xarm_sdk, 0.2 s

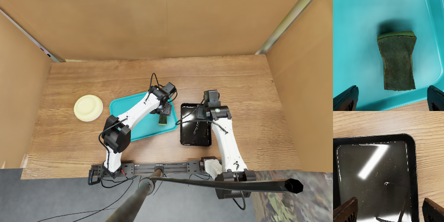R 281 -254 164, 35 -7 -93, -17 -99 1, 63. L 310 -15 97, 0 0 -100, -17 -99 0, 64. Camera 23 -49 940, 33 0 -94, -3 -100 -2
right.set_servo_cartesian([281.5, -254.1, 163.7, 179.2, -20.9, -9.3])
right.set_gripper_position(570)
left.set_servo_cartesian([309.7, -14.5, 96.5, -179.8, 0.1, -9.7])
left.set_gripper_position(582)

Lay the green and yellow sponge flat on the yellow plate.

right.set_servo_cartesian([281.3, -254.1, 163.9, 179.2, -21.0, -9.4])
left.set_servo_cartesian([306.3, -16.5, 81.0, -179.5, 0.4, -7.7])
